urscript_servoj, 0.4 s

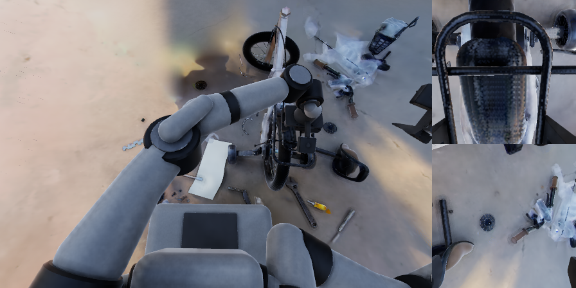R joints 41 79 92 -105 22 12 -83, 380 -531 532, 69 11 -71, 68 -44 59, 89. L joints -87 -23 -69 -48 -14 -31 -80, 395 -275 404, 9 -1 -100, 9 100 -1, 61. Camera 89 -34 933, 43 1 -90, 0 -100 -1
servoj([0.7149, 1.3787, 1.6051, -1.8248, 0.3773, 0.2027, -1.4490]) # right
rq_move(2) # right
servoj([-1.5128, -0.4053, -1.1981, -0.8434, -0.2477, -0.5468, -1.3996]) # left
rq_move(83) # left

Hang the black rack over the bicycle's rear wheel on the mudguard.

servoj([-1.5197, -0.4407, -1.2049, -0.7878, -0.2497, -0.5621, -1.3959]) # left
rq_move(198) # left
